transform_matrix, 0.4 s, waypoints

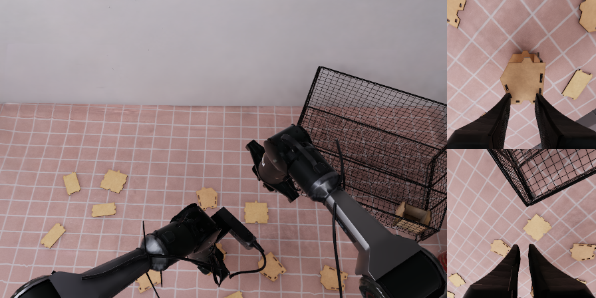R 363 -87 154, 15 9 -98, -77 -62 -17, 11. L 213 48 78, -1 1 -100, -71 -70 0, 29. Camera 18 8 939, 47 0 -88, 0 -100 1
right matrix: 0.621 -0.769 0.150 0.363 -0.783 -0.615 0.088 -0.087 0.025 -0.172 -0.985 0.154; gripper: 0.011
left matrix: 0.702 -0.713 -0.006 0.213 -0.712 -0.702 0.010 0.048 -0.011 -0.003 -1.000 0.078; gripper: 0.029

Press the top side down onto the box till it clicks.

right matrix: 0.620 -0.770 0.149 0.363 -0.784 -0.615 0.088 -0.087 0.024 -0.172 -0.985 0.153
left matrix: 0.702 -0.712 -0.012 0.214 -0.712 -0.702 0.025 0.046 -0.026 -0.009 -1.000 0.043; gripper: 0.028
